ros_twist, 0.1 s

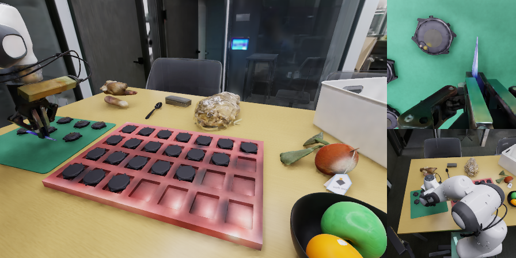R 403 324 42, -1 9 -100, -99 -13 0, 7. Camera 156 -345 330, 78 41 -47, 46 -89 -2

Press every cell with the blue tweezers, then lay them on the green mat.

twist: {linear: {x: 0.052, y: -0.008, z: 0.073}, angular: {x: 0.73, y: 0.09, z: 0.02}}
gripper: {position: 0.000}
